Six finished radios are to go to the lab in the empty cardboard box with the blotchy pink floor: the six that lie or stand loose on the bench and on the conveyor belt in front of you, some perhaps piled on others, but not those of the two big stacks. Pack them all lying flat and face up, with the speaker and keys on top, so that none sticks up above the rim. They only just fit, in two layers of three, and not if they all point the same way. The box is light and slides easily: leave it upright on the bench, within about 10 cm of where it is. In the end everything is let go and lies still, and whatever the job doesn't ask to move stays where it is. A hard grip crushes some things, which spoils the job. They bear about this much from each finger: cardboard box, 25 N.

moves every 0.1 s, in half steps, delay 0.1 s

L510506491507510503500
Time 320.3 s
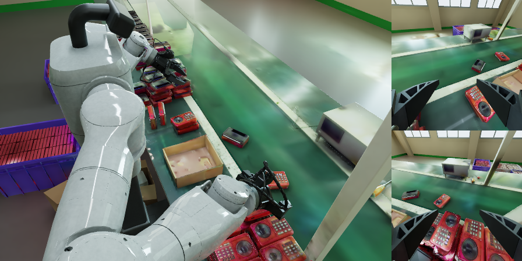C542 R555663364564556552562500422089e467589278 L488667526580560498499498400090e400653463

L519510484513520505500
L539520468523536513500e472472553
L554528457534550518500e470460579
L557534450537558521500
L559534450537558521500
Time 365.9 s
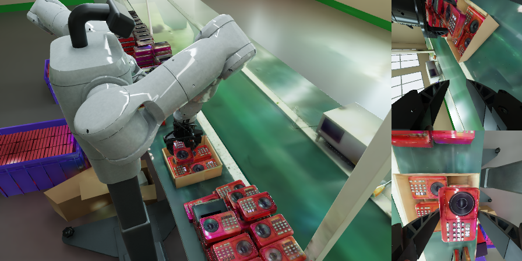C542 R485695434493600501406494467072e516566390 L477677486576561477444579525045e371582494

R492504503e514522493 L422530581499460562500
R503498503e523522479 L425530580500462563500
L427528578500462563500
L430530577499462562500
L432534578499464562500
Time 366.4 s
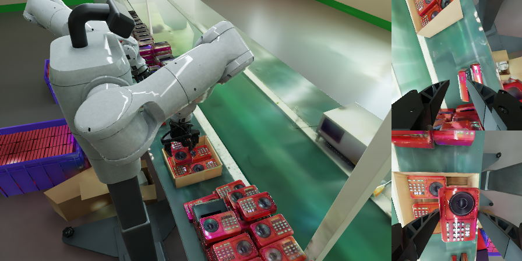C542 R484696434495600498407495465072e516570391 L455686508531595497405531494045e371579494

Re511512489 L452550560501474546500
Re513512488 L473566541501484530500
L481558514498492516500
L495538502
L494518498
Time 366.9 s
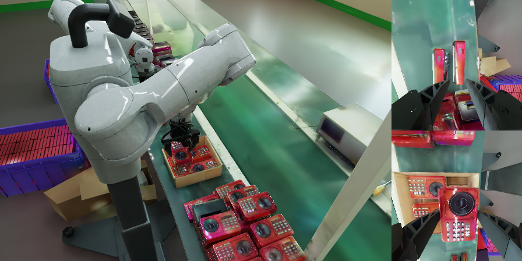C542 R484696434495600498406495465072e517571390 L445699520501600500403501476045e383583505

L496506498
hold
hold
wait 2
R498508499
R496516500
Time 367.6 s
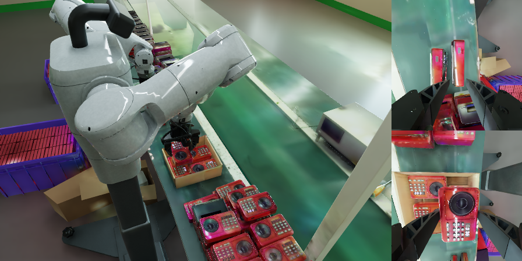C542 R484696434495600498406495465072e517572390 L445700519501600500403501476045e384584506

R496520500500502500490
R496518500
R498518499
R498520499e507524499
R500520500e508526497
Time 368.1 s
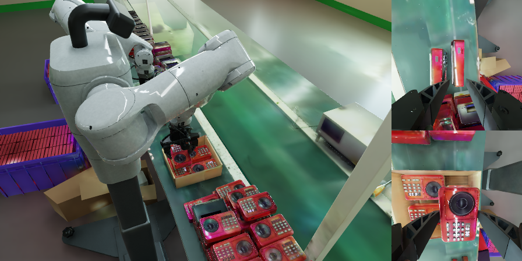C542 R483700434495600498406495466072e517576391 L445700519501600500403501476045e384584506

R498518499
R500518500
R501520498
R496520498
R493518497
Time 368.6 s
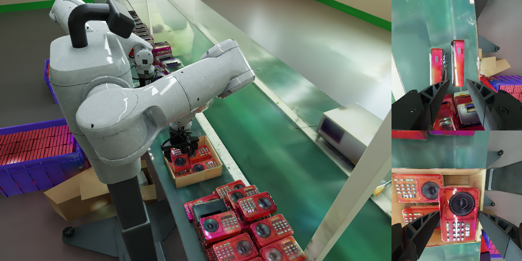C542 R483705434495600498406495466072e518581391 L445700519501600500403501476045e384584506

R490516498e503524497
R493516497e506524496
R494514500
R500512500
R500508500
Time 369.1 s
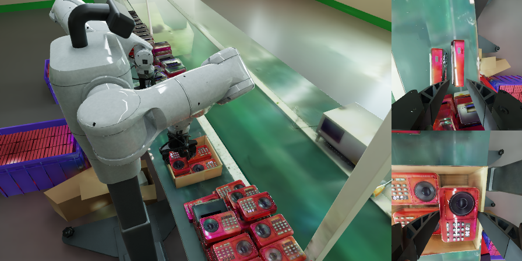C542 R482709433495600498406495466072e519585391 L445700519501600500403501476045e384584506

R500506500
R500500500
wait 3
R500500500500500500514 L499512502499498502504
R502500501 L498524504
L497536501
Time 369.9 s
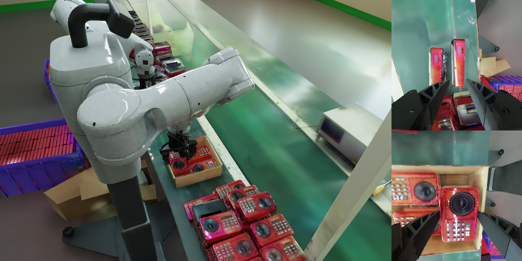C542 R482709434496600498406495466077e519585391 L445702520500600500403500475047e385584507

R494502498499500502493 L497544501
R493492497499500502492 L496534498
R494482498 L498522499
R500462500 L500510500500500500460
R502448501 L500502500500500500460
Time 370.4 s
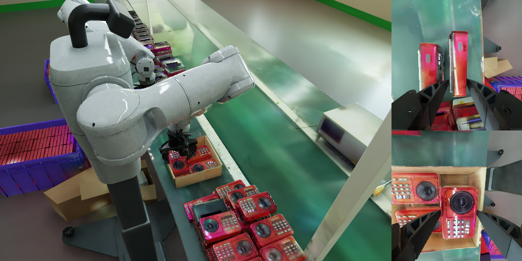C542 R481706433495600498406495466075e519583391 L444709520500600500403500475042e390586509

R504454502 L500500500500500500465
R506466502 L500500500500500500467
R504482502 L500500500500500500467
R504494502 L500500500500500500467
R504498500
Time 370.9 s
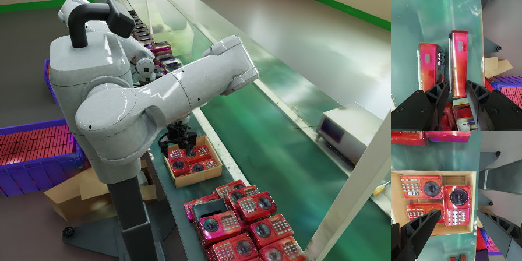C542 R481698433495600498406494466075e519577389 L444710520500600500403500475033e390586509

R506498500
R506498500
hold
hold
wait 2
R507492503502512501514 L500482500
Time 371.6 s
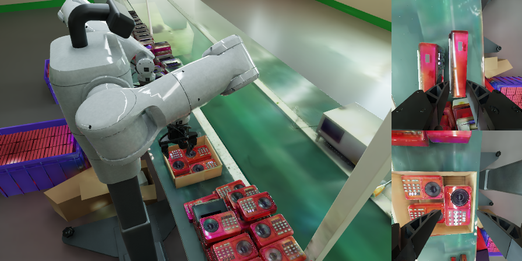C542 R482698433495600498406495466075e520576388 L444710520500600500403500475033e390586509

R515484506504524502514 L500466500
R530468510505548504508 L509430499498498499490
R542456513507566505500 L513404494496496500490
R550450516509570504500 L540406465481478505490
R548450515510570506500 L561420434463464511490
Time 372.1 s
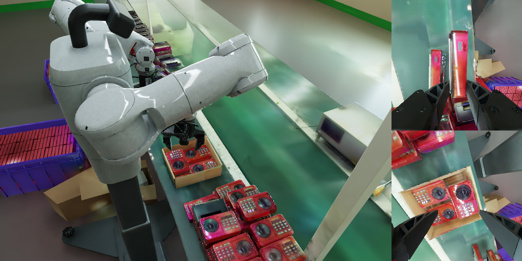C542 R489690436493600505400493506089e523573381 L444695517496600494405494470033e385584506

R548450515510572506500 L581440416454460514490
R549448513509572504500 L584454409451454519490
R549448513509570506500 L584464405449454520490
R548450515509572506500 L582470404449454520490
R546454514509568504500 L576480403448454522490
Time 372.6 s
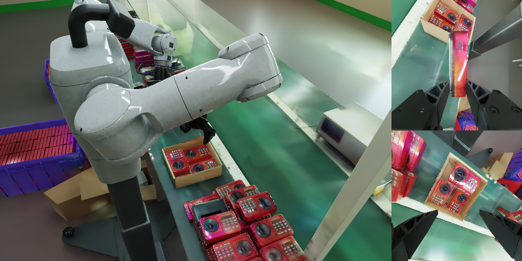C542 R501677439496598517427485566089e526567368 L463682492493585448429459443033e399589513

R540456512507560505500 L577488402448454522490
R529468509505542504500 L570500401447452524490
R520480508504526502500 L568508400447454524490
R507492503502512501500 L564518401447454524490
R504496502 L565524397445454523490
